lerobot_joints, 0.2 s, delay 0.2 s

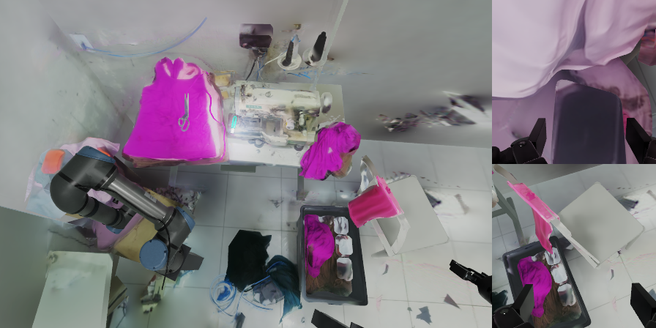R joints -73 -55 -112 -76 83 15, 378 -536 409, 47 1 -88, -1 -100 -1, 88. L joints -10 -141 -135 31 95 -11, 190 940 -163, -2 42 -91, 100 3 -1, 74. Camera 100 116 1325, 34 14 -93, 39 -92 0
{"right_j1.pos": -73.4, "right_j2.pos": -54.9, "right_j3.pos": -112.2, "right_j4.pos": -75.6, "right_j5.pos": 82.9, "right_j6.pos": 14.7, "right_grip.pos": 100, "left_j1.pos": -9.6, "left_j2.pos": -141.3, "left_j3.pos": -134.8, "left_j4.pos": 31.0, "left_j5.pos": 95.3, "left_j6.pos": -11.0, "left_grip.pos": 84}

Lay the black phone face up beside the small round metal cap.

{"right_j1.pos": -73.4, "right_j2.pos": -54.9, "right_j3.pos": -112.2, "right_j4.pos": -75.6, "right_j5.pos": 82.9, "right_j6.pos": 14.7, "right_grip.pos": 100, "left_j1.pos": -11.7, "left_j2.pos": -123.5, "left_j3.pos": -144.8, "left_j4.pos": 23.7, "left_j5.pos": 93.4, "left_j6.pos": -6.9, "left_grip.pos": 38}
